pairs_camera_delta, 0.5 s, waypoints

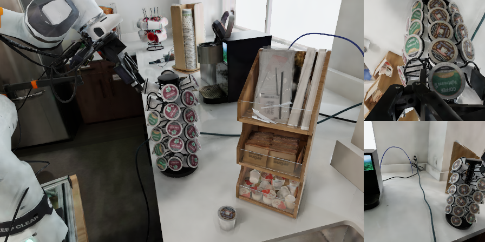R -125 -108 735, 53 72 44, -8 -48 87, 63. Camera 572, -9 -87 -48

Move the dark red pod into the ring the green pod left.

position x=-31 y=-12 z=-32 rotation rx=-3.1 ry=-10.6 rz=+3.0 grip=-1
